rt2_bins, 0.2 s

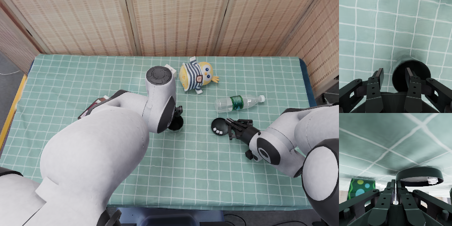R 504 -285 29, 70 44 -57, -53 85 1, 3. L 509 -7 84, 2 -3 -100, 6 -100 3, 39. Camera 205 -24 865, 38 0 -92, -2 -100 -1

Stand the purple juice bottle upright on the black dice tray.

0 127 129 140 127 129 130 254 134 151 127 131 133 116 14
